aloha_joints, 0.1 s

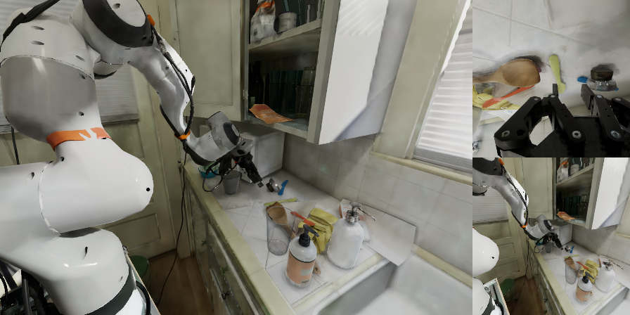R joints -113 -29 125 -131 -25 166 88, 600 75 108, 40 -37 -84, 71 71 2, 41. Camera 16 -365 511, 66 66 -37, 71 -71 0
[-1.979, -0.511, 2.189, -2.293, -0.429, 2.896, 1.536, 0.47]

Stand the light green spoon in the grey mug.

[-2.495, -0.451, 2.578, -2.200, -0.292, 2.927, 1.051, 0.46]
